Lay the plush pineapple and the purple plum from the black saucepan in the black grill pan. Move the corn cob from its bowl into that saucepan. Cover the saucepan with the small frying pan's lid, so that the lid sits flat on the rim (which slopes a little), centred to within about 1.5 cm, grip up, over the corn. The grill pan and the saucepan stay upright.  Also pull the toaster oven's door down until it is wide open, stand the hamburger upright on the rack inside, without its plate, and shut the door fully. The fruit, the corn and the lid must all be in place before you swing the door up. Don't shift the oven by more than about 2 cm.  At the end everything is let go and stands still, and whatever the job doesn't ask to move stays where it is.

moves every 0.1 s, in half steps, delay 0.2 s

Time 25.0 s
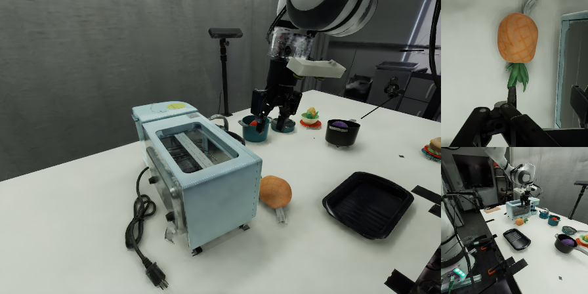C531 R529562376485598489413482454061e619453306

R521552473502506508509
R511536480502504508500
R505526482502502506507
R497520486502502506508
R495516486502502508507
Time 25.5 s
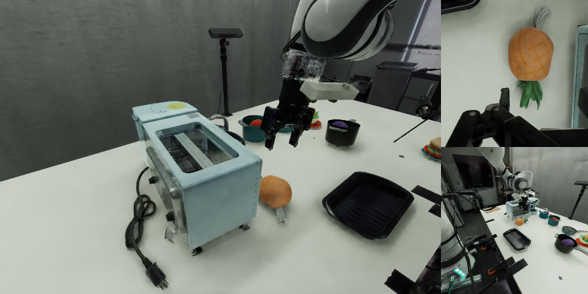C531 R535572371485598490412482457077e621452305

R493514488502504508500
R492514490502504506500
R490512492502502506500
R490512492500502506500
R488510491500504506500
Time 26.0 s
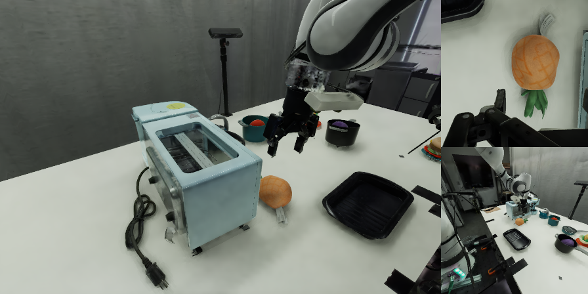C531 R537576369484598491411482458084e621452304

R488506495502502506500
R486502499502502506500
R484498501502502506500
R482496501502502506500
R482496501502502506500
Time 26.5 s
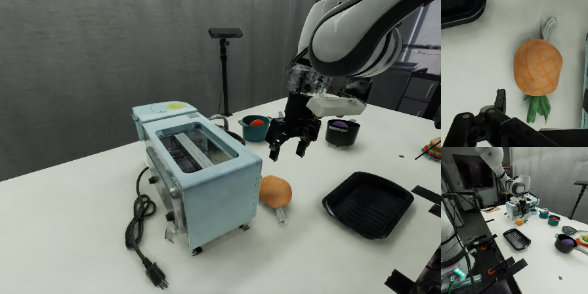C531 R538578368484598490411482458084e621452304

R482496501502502506500
R486498499
R492498500
hold
hold
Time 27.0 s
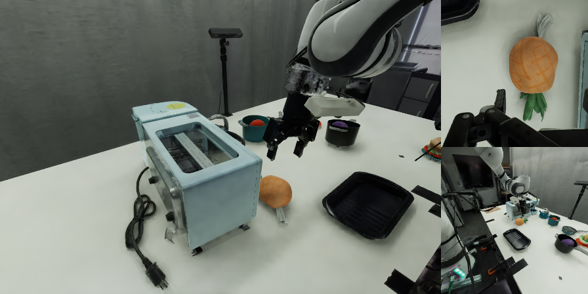C531 R536577368482598491411480459084e621452304

hold
hold
R492522508500498496500
R483544513502500494500
R477564517504500490500
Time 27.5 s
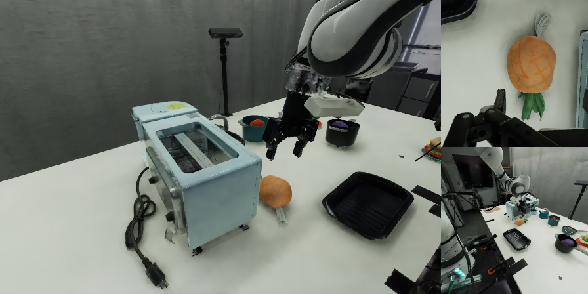C531 R535577368481598491411480459084e620452304

R469582523505500488500
R469586525505500488500
R469582527504502490500
R475574525504504492500
R479568523502504492500
